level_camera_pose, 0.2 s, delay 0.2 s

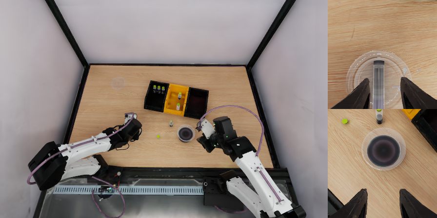R 182 808 300, -38 83 42, 73 -1 68, 35. L -163 902 387, 9 78 62, 99 -1 -13, 32. Camera 968, 0 87 49, 100 0 0
R545702325462583542573499568035 L459725347509578562599499487032

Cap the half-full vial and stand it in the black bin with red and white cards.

R545702325462583542573499568036 L473723343508592539596503472030
